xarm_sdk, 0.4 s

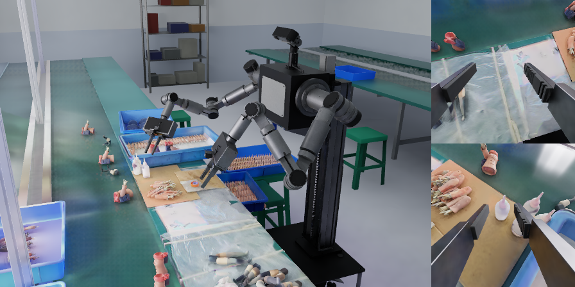R 590 -302 125, 52 44 -73, 64 -77 0, 34. L 517 313 229, 52 -15 -84, -25 -97 1, 62. Camera 943 1614 869, -32 -88 -34, -94 34 0
right.set_servo_cartesian([589.8, -302.3, 125.4, 179.9, -43.0, 40.0])
right.set_gripper_position(312)
left.set_servo_cartesian([517.0, 312.6, 228.6, 179.1, -32.9, -14.1])
left.set_gripper_position(573)

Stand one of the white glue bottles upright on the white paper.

right.set_servo_cartesian([602.3, -294.8, 110.6, 180.6, -43.5, 38.9])
right.set_gripper_position(293)
left.set_servo_cartesian([516.9, 312.6, 228.6, 179.1, -32.8, -14.2])
left.set_gripper_position(565)
